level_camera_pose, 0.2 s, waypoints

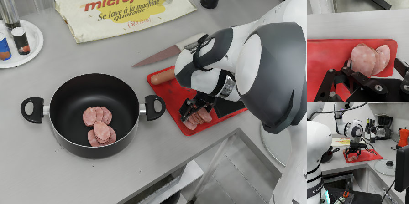R 215 841 546, -15 99 -8, -85 -17 -49, 87. Camera 857, 9 81 57, 99 -10 0
R554710386485599492415483451087

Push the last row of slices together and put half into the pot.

R554710385486599491414483451088
